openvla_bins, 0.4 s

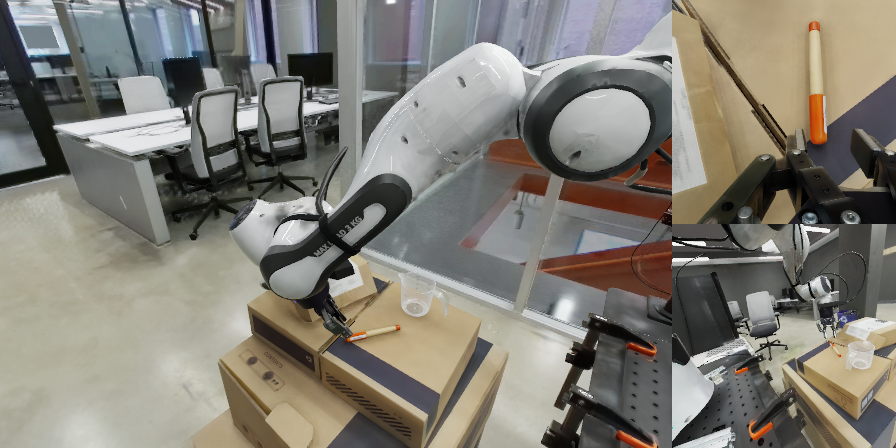R 16 223 750, 52 70 50, 26 42 -87, 39. Camera 595, -2 -89 -46

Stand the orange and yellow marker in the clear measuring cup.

137 138 135 128 128 128 120
